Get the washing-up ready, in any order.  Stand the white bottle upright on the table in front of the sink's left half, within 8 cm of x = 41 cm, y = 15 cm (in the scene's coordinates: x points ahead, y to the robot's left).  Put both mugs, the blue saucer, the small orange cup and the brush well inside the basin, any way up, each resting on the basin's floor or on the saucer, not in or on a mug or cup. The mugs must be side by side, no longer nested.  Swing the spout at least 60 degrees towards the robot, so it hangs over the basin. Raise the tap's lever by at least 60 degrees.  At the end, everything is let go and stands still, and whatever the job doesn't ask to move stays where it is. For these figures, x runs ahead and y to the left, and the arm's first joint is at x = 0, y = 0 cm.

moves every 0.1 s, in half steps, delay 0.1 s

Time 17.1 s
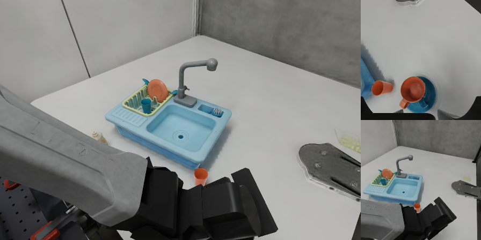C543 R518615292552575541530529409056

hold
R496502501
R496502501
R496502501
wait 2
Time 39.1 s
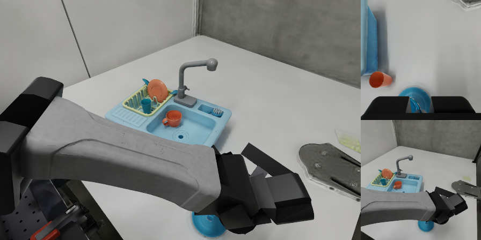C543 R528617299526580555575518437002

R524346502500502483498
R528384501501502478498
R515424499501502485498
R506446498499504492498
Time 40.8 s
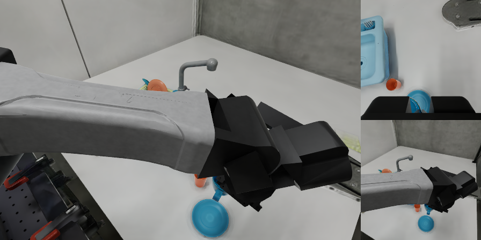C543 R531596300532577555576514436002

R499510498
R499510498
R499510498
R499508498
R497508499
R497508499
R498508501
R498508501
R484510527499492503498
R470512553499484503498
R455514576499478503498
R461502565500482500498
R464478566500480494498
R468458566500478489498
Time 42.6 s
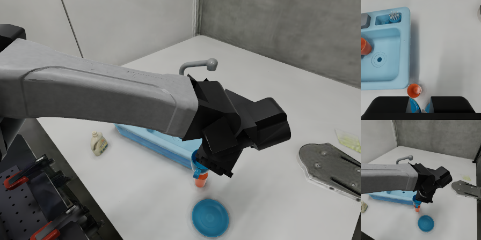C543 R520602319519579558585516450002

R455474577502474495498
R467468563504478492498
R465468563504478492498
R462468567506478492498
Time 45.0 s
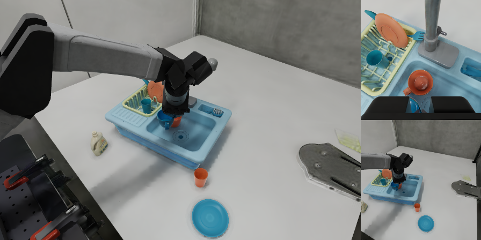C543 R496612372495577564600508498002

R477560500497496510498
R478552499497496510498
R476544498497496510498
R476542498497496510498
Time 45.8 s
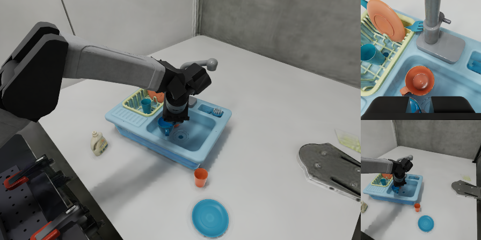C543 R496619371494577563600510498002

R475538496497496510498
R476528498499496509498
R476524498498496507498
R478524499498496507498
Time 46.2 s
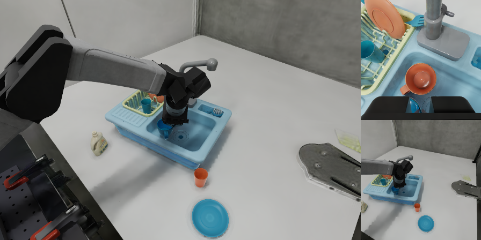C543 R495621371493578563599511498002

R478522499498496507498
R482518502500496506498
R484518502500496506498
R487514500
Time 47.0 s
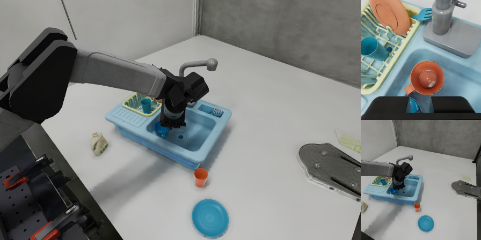C543 R492624371489577562599514500002

R502498499498500501520
R502498499497500499520
R502498499499500498516
R508496504
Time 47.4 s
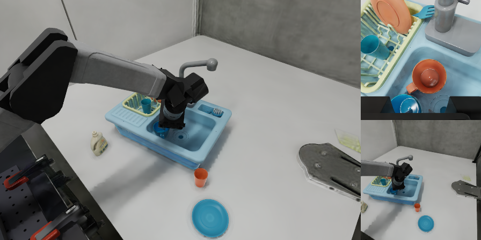C543 R491624370488578562599516500023

R507496502
R507496502
R505496502
R510474505502502495500
R515452507505502490500
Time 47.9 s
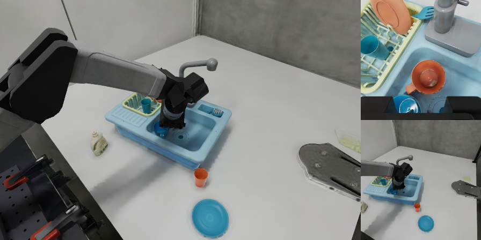C543 R492624371488578562599515500022

R516422509506502492500
R515394512506502492500
R520368497504508499500
R532350489507514502500
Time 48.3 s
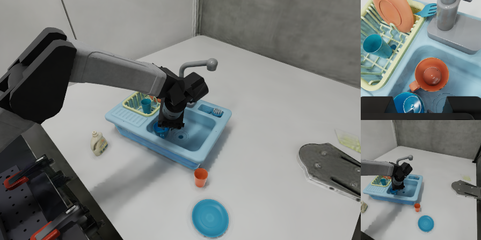C543 R490622369485579560598519500022

R544366469515524507500
R550394450521536512500
R550420427522544520500
R540438416520546527500
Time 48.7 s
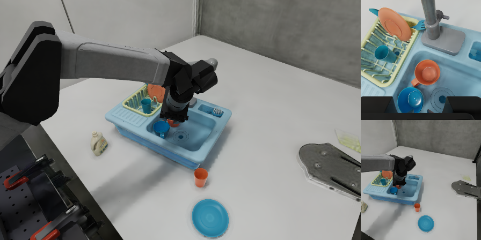C543 R493612367485577562597524494022

R528450418520544531500
R522450424520542533500
R523446428521542531500
R527442427521542529500
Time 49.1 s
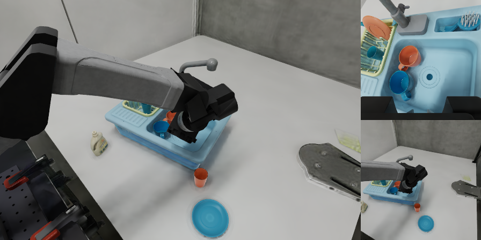C543 R499612352489571570588539474022

R528442424521542529500
R530440423521542529500
R528444424521542531500
R526450423521542531500
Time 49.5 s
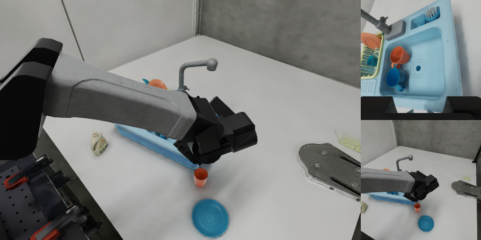C543 R504610337495564577571556458022

R523458422520542533500
R521464421519542536500
R521470421520542538500
R521478421520542539500
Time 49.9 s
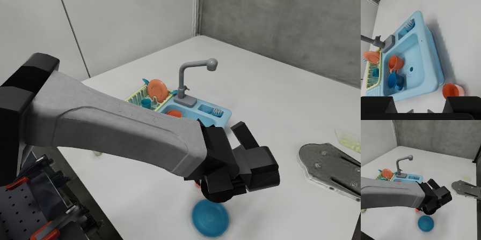C543 R509608326503558581555567450022

R522484420519542540500
R525490421519542540500
R531490419518542538500
R532486418520542538500
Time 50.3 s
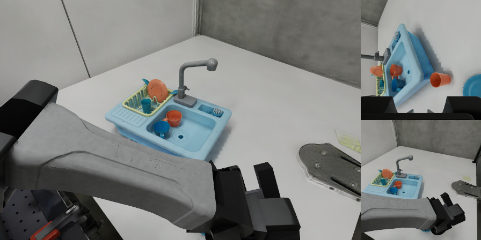C543 R512607311511553584528580446022

R533486420519544536500
R530488423519544536500
R529496432520544538500
R528502437520542538500
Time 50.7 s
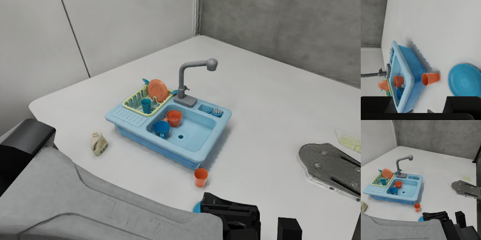C543 R517607298521550584502586449022

R527520439517534530500
R529536439514528522500
R524526455509518514500
R519538470506512506500
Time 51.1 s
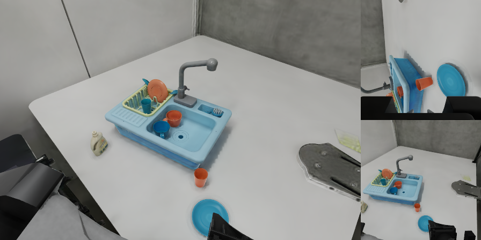C543 R520613289528548583482588455022

R519548481504506499500
R518550485503504497500
R512554487
R511546488
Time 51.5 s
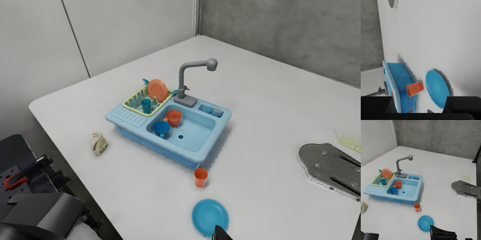C543 R521623288529548583481588456022

R512534487503504497500
R512524487503504497500
R512510487503504497500
R509506488504504499500
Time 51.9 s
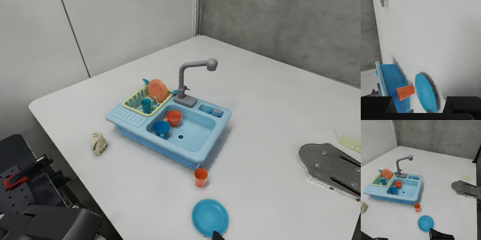C543 R521631288529548583481588456022

R507504489504504501500
R503506490505504502500
R500510489506504504500
R500510489506504504500
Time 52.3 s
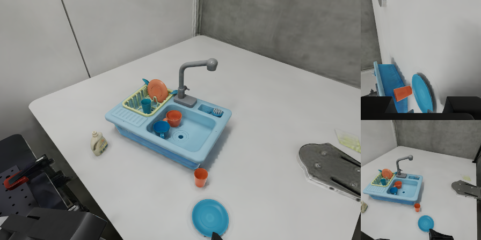C543 R521633288529548583481588456022

R500508489503504503500
R502502489503504503500
R504498488
R504496488
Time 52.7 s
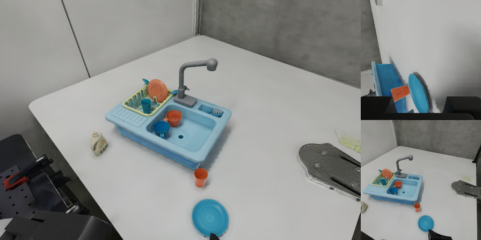C543 R520635288528548583479588457022

R506496487
R506494487
R506494487
R505494490
R504496492
hold
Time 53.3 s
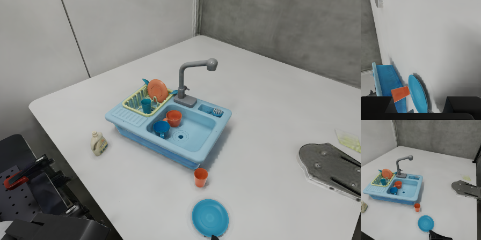C543 R521635287529548583479588457022

hold
hold
hold
hold
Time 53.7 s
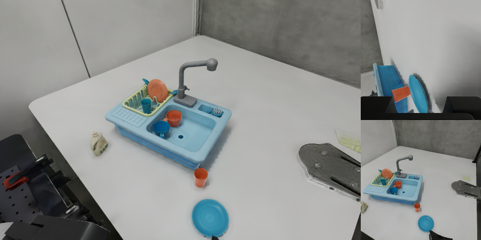C543 R521635286529547583478588458022

hold
R491514503493500509500
R479528505483500519500
R484534510478498514500
R494536513476496509500
R498528524482494502500
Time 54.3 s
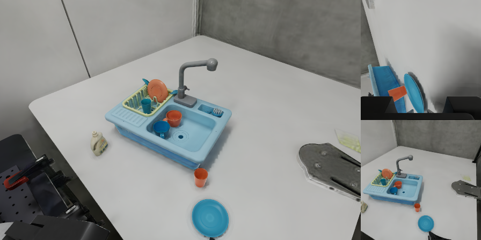C543 R519636286527551581473585456022

R501520534487492498500
R502514535490490495500
R504510535492492494500
R505510532494492494500
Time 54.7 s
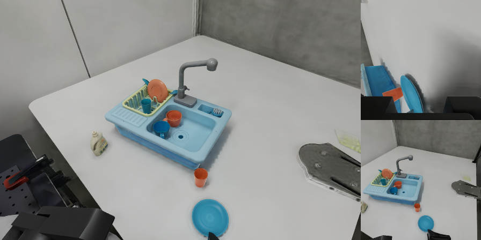C543 R520639289525556579474583450022

R503508531494492494500
R500508523494494496500
R499508515495496498500
R497508510496498499479
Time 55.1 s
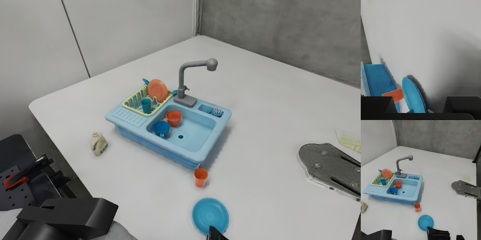C543 R521639293524556580479583449022

R498508507496498499479
R496508508496498499493
R498508507
R496508508
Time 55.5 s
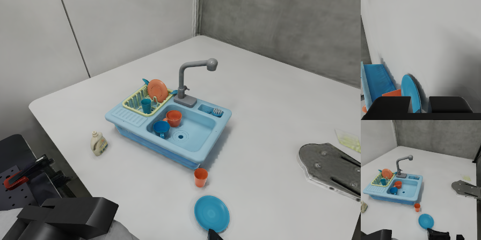C543 R521639293524555580479583448001

R496506506
R504484501495498498500
R516460497495500491500
R507418495499500490500
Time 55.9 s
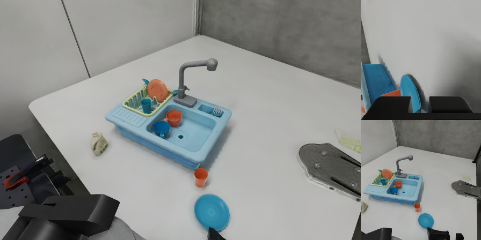C543 R521639294524556579480583448001

R497376499502502489500
R506332498502500487500
R524346496502500482500
R530336494501500480500
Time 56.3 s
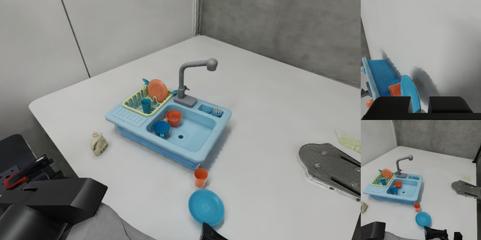C543 R518630295523557579478582447001

R520336497504500486500
R514322497502500489500
R526352495502500482500
R534382494500500477500
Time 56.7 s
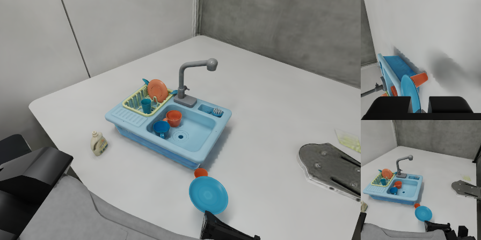C543 R517615295521557579475581448001

R528414494501500478500
R516436497504500486500
R512440498502500487500
R512440498502500487500
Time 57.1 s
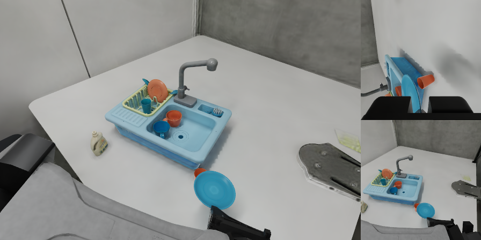C543 R519608295523557579479582447001

R514442497502500487500
R512452498502500489500
R508472497504500492500
R502492499
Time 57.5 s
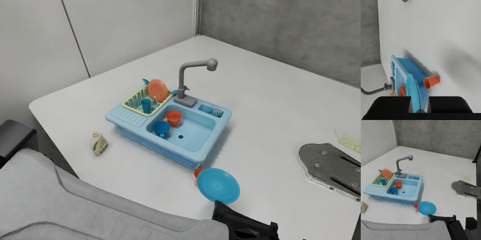C543 R521602294526556579483583447001

R500504500
R500508500
R499508498
R499508498
R500508500
R500508500
R500508500
R500508500
R500508500
R500508500
R500508500
R500508500
R500506500
R500506500
R500506500
R493504528496504501500
R487504558494506502500
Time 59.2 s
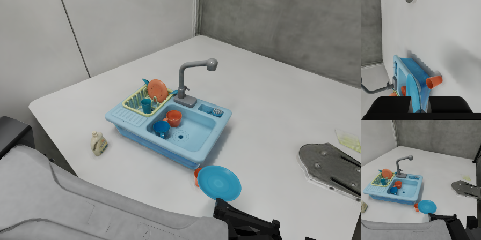C543 R522600295528554580486584448001

R466498582493508511500
R470480572493506511500
R476464570492506507500
R481462566489510504500
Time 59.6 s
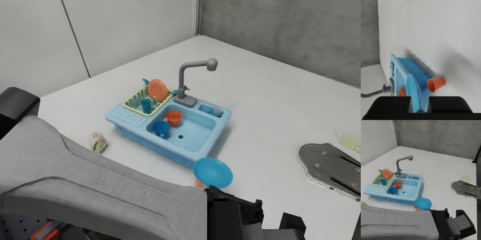C543 R519604306527556578485583446001

R477470572487514505500
R478478552489512506500
R475480560490510508500
R476484564489512506500
